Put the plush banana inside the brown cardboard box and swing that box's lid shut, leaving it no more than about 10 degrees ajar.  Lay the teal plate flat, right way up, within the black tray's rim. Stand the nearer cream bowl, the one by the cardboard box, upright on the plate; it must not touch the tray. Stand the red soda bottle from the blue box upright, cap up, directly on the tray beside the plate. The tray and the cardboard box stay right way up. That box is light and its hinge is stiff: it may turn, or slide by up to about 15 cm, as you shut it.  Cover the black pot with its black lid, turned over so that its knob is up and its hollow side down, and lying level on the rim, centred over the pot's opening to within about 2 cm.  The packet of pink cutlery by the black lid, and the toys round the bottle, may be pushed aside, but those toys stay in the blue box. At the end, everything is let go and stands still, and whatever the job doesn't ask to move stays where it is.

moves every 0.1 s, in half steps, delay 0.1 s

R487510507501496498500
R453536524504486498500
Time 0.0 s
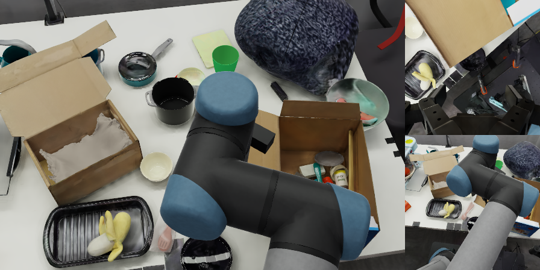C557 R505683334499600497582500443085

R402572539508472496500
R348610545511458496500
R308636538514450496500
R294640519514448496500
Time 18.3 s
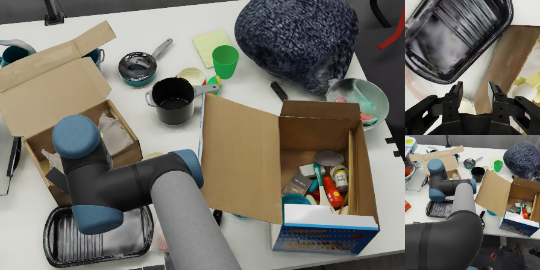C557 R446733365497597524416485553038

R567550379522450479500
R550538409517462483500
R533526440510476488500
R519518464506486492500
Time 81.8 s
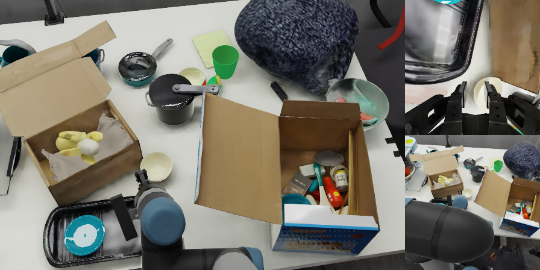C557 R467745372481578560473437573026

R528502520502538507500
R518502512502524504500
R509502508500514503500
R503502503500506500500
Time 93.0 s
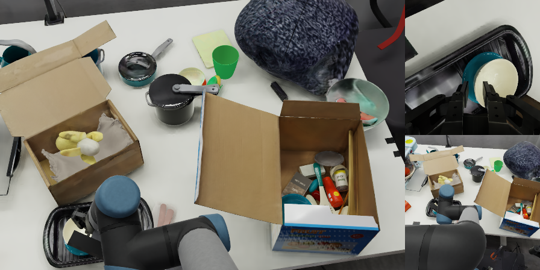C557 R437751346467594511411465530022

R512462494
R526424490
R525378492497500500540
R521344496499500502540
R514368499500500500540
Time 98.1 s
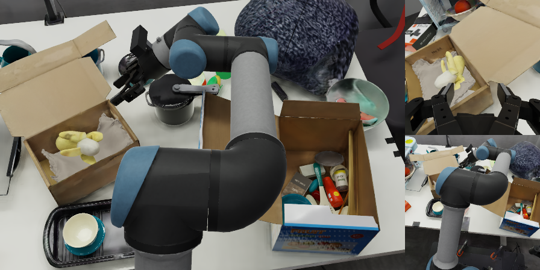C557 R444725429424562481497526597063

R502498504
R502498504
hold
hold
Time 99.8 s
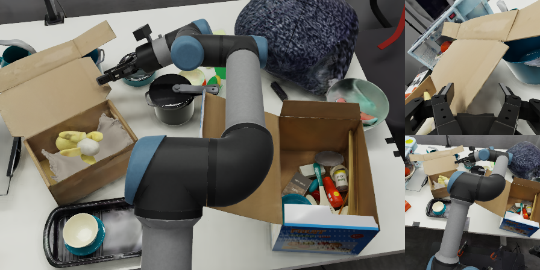C557 R432733448409536482508559580063

R496502499
hold
hold
hold
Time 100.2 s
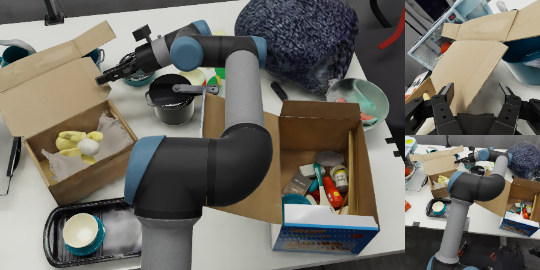C557 R431733448408536482508560580063

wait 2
R491502492503494503500
R480504486506490505500
R474504481508486506500
R466506478510482510500
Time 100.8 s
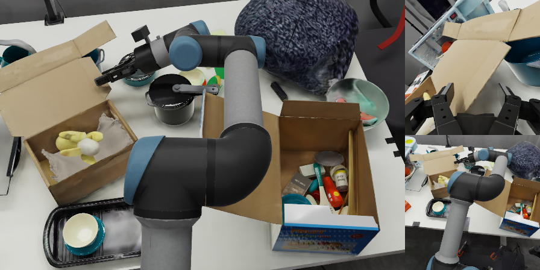C557 R430734447409535480505558581063

R462506477511482512500
R462506477511482512500
R473500483524480514500
R482494488536480516500
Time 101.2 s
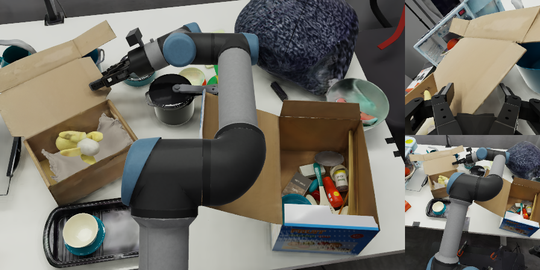C557 R426734444409532475496555584063

R491486492547478518500
R498480496553478520500
R501474496558478521500
R504470495559478522500
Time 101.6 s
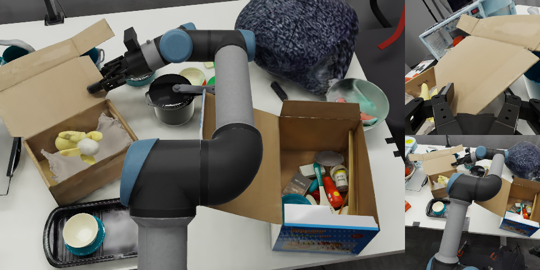C557 R425733443409530472484537592063

R507468495560478525500
R508466493560478525500
R512466492560480525500
R513466490560480525500
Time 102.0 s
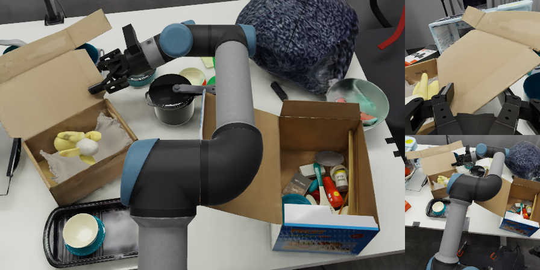C557 R425729442409528471473511596063

R514468489560480525500
R516464487560480525500
R517462485561480526500
R517462485561480526500
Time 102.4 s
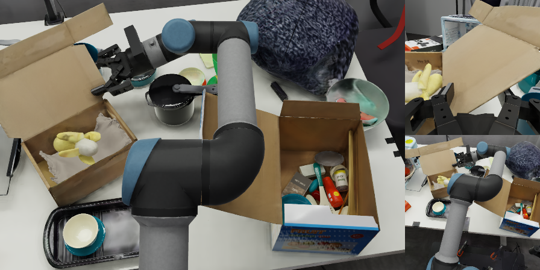C557 R426727440408526469465485592063

R518464484561480526500
R519464482561480526500
R522466482561480526500
R524466480561480526500
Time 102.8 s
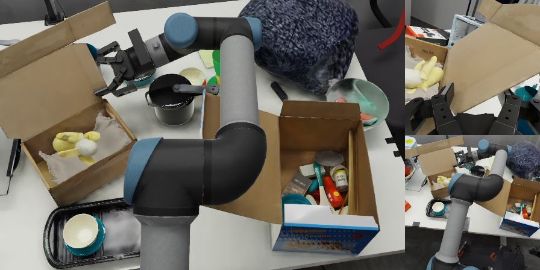C557 R428724438408523468461459582063

R525468479561478526500
R525470479561478526500
R524472476561478526500
R526476477560478528500
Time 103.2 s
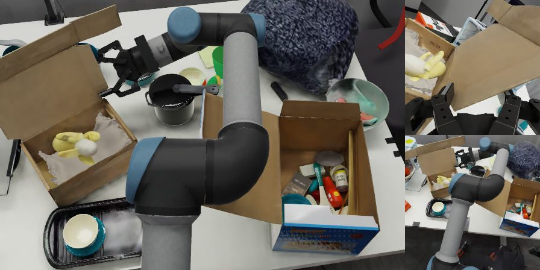C557 R430721435409522465460436565063

R527480476560478528500
R527482476560478528500
R529486474558478527500
R529488474558478527500
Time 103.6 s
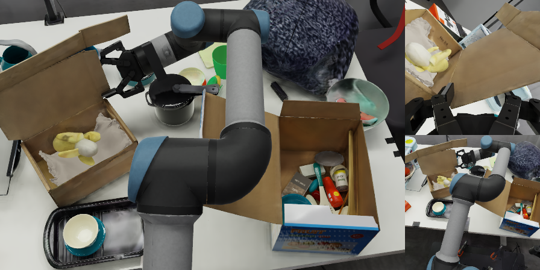C557 R433719432410520462463418543063

R529490474558478527500
R531490474558478527500
R533492472560478525500
R534492474560478525500
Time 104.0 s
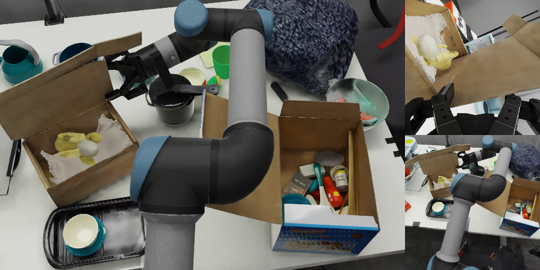C557 R436719428411520458470407519063

R537496473561480521500
R540498473562480519500
R533498478548486513500
R535502479548486508500
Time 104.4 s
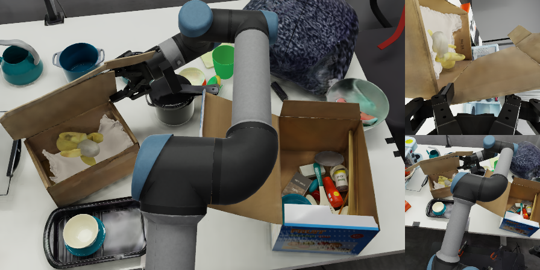C557 R440719425413523456478403493063

R536504480547488505500
R532504482543490501500
R532506482547490499500
R534508481552490496500
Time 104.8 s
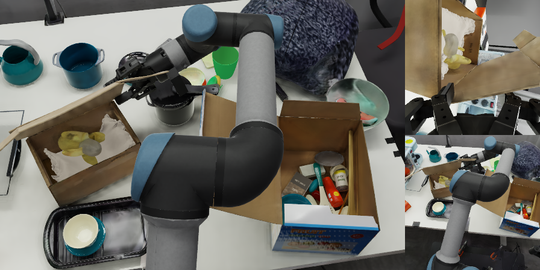C557 R444721423415529456480405475063

R534512481559488494500
R531514481563488492500
R528516481566486492500
R525516482566486492500
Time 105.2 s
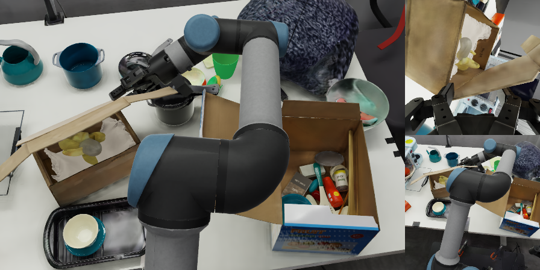C557 R447723421418541461480414452063

R518512487550488492500
R517512488548488492500
R516512490545486492500
R513510490541488494500
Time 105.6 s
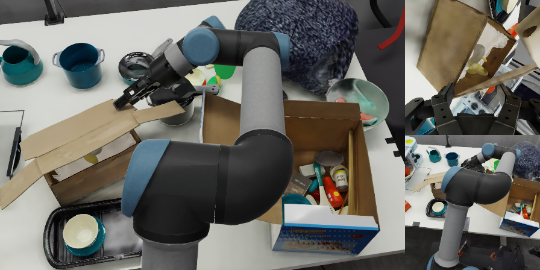C557 R449726419422552466480428434063

R512510492539486493500
R510510490539486493500
R509510492536486493500
R506508492533488494500
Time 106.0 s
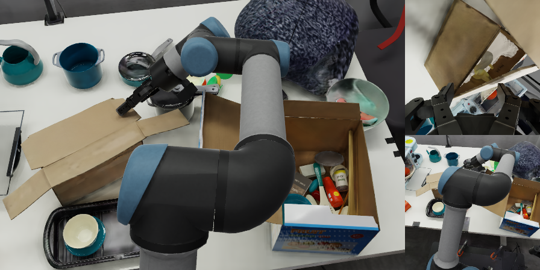C557 R451728418425559471483440422063

R506508492531488494500
R505508494528488494500
R505506494525488494500
R504506495522490495500
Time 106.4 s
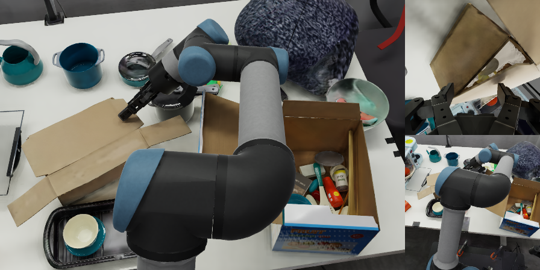C557 R451730417428564475486450415063

R504504495519490495500
R504504495519490495500
R503502497515492497500
R503502497514494496500
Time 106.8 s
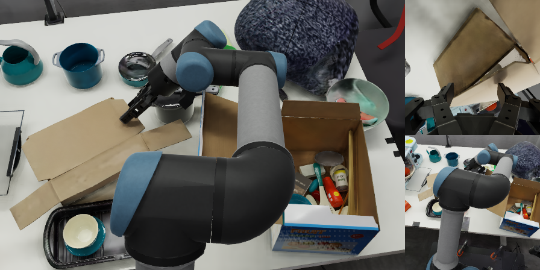C557 R452731417430567477488457411063

R503500497513494497500
R503500497513494497500
R501500496513494497500
R501502496513492497500
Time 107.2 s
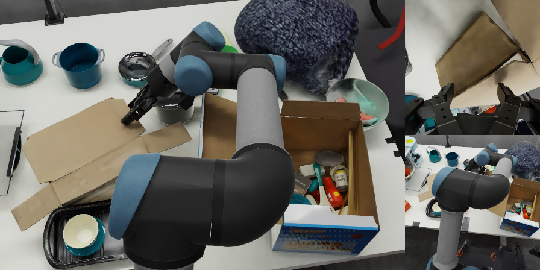C557 R452732416431569478490461408063

R501502496513492497500
R503502497513492497500
R503502497514494496500
R503502497514494496500
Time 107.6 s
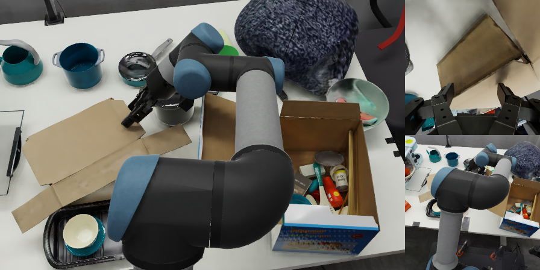C557 R452733416433571479492466406063

R501500498514494496500
R501498498510494498500
R500496497507496498500
R500496497
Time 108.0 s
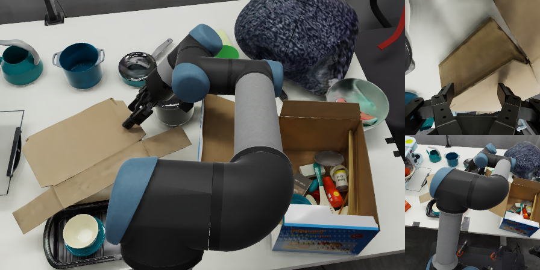C557 R452734416434573481494470405063

R500494497
R500494500
R500494500
R500496500
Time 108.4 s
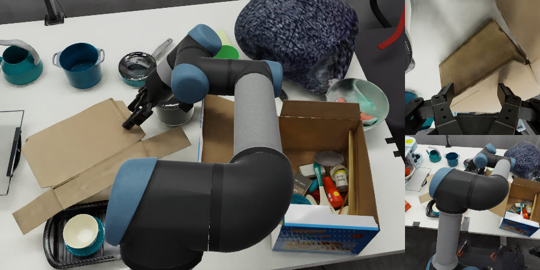C557 R452733416435573481495471404063

hold
hold
R504454501
R510410500
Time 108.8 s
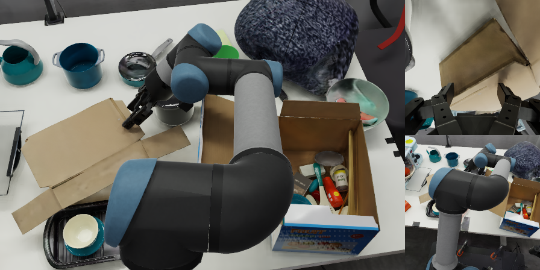C557 R452733416435573482495471404063

R516368503500500500460
R520338504500500500460
R517368504500500500460
R513406503
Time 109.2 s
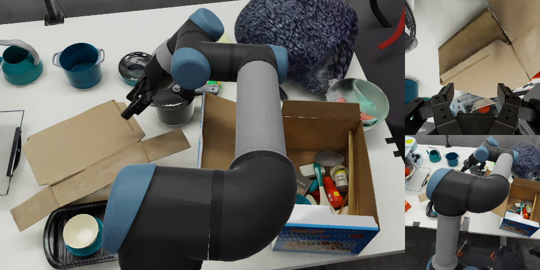C557 R454717416435573481495471404056

R509444502500500500460
R506472502500502500460
R505488504500502500472
R502500504500502500477
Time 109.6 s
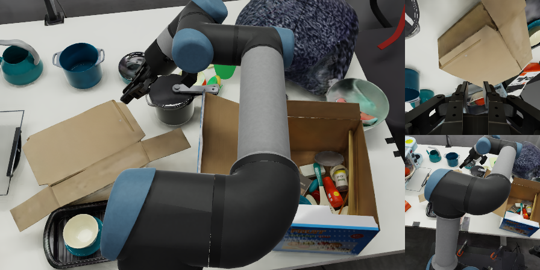C557 R455710416435573481495471404020

R500506503500500500481
R499510502500500500491
R499510502
R499510502
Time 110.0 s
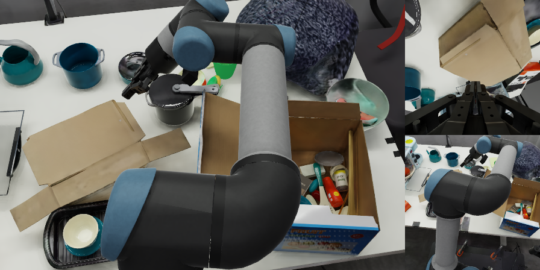C557 R455709416435574482494472404001

R498510499
R498510499
R498508499
R498506499
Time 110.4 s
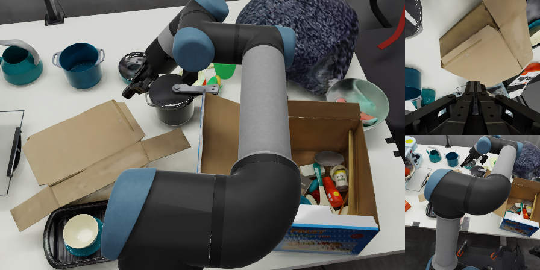C557 R455710416435574482494472404001

hold
hold
hold
hold
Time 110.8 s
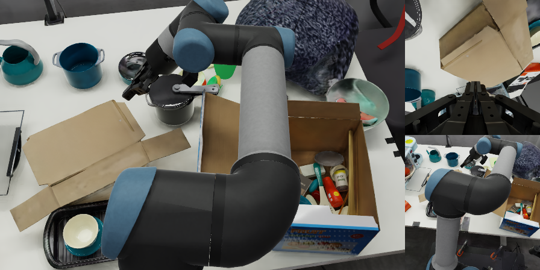C557 R455711416435573482494471404001

hold
R507496498497502497499
R526490493492508488499
R556480488484516475499
R590464480477526458499
R627446474471538443499
R658426463467550430499
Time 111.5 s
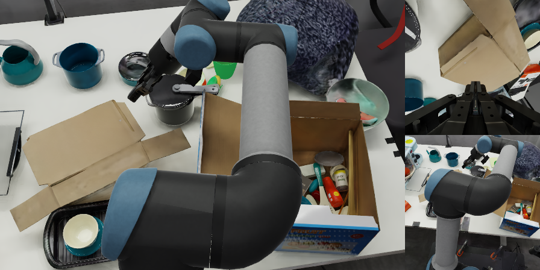C557 R461709414442579480484465408001

R683410455467558420499
R699394447469566414499
R704384441474570412499
R701378439478570416499
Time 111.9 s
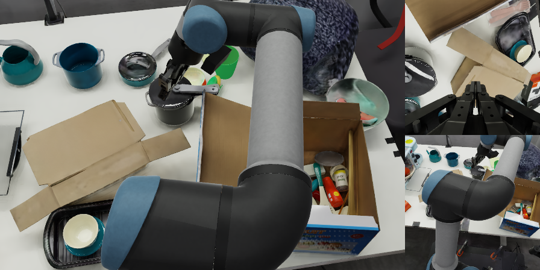C557 R483700408466591478451462421001

R684380441483564422499
R656390446490556433499
R619412457495542449499
R578436470499528466499
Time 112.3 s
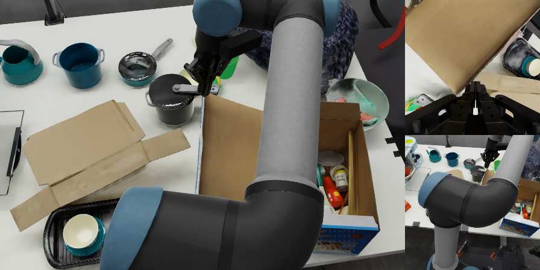C557 R503688402489597476424477440001

R548458482501516480499
R526472490502508488499
R514480496502504494499
R508484499
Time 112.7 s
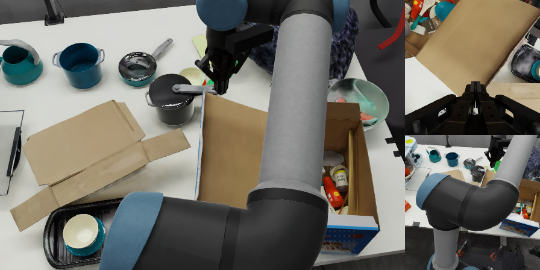C557 R508684399496597476418483445001

R507486501
R506488499
R504490501
R503494500
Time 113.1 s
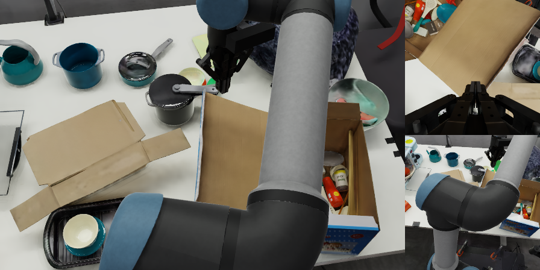C557 R509683399497597477418484445001

hold
hold
hold
R497504500
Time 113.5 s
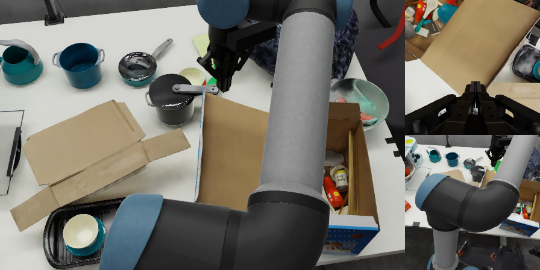C557 R509682399497597477418484445001

R497504500
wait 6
R509512502498502499499
R537534509501506493499
R577570513501512486499
R625610516504520475499
R669646510505528468499
R702674498506534461499
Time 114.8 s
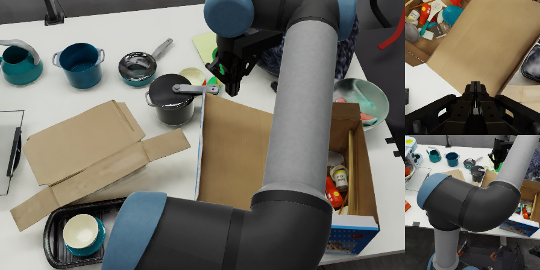C557 R519691401502598478414490449001

R664640494505528468499
R674648476506530464499
R678650458506532464499
R684654441506534461499
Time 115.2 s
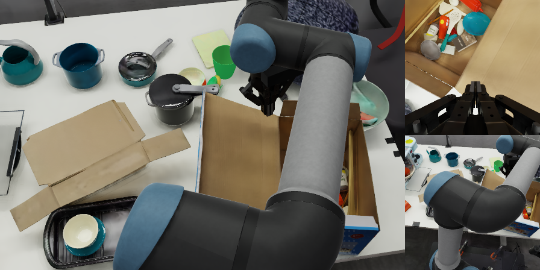C557 R540710400513597480408504460001

R677648427506534461499
R654626424505532465499
R617594435504524473499
R576558453502518481499
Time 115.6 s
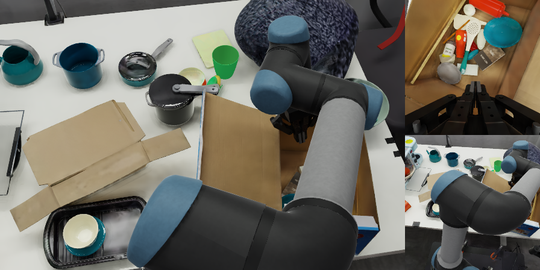C557 R560728392525594479406519473001

R547532471502510488499
R525514484501506493499
R515504491
R509500495
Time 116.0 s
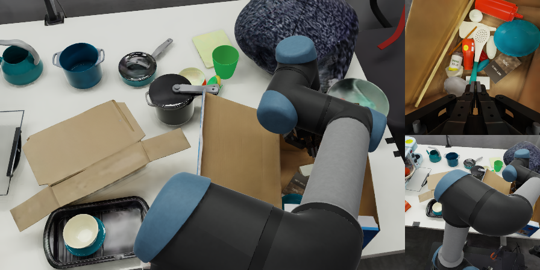C557 R565732389529593479406524477001

R505498497
R504498498
hold
hold
